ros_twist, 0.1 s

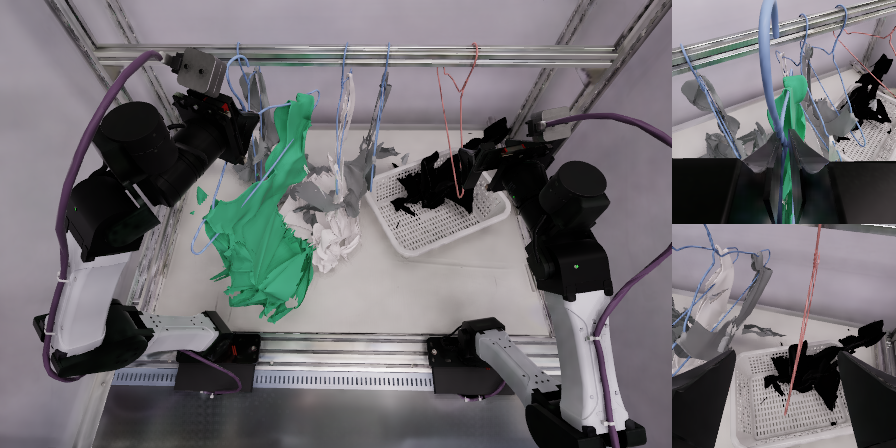R 266 -251 458, 97 24 -1, 24 -97 -1, 88. L 241 148 556, 90 -43 -5, -43 -90 -1, 7. Camera -178 4 957, 50 2 -87, 2 -100 -1

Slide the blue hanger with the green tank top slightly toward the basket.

right_twist: {linear: {x: 0.000, y: 0.000, z: 0.000}, angular: {x: 0.00, y: 0.00, z: 0.00}}
right_gripper: {position: 0.088}
left_twist: {linear: {x: 0.102, y: -0.034, z: -0.048}, angular: {x: 0.07, y: 0.08, z: 0.28}}
left_gripper: {position: 0.000}
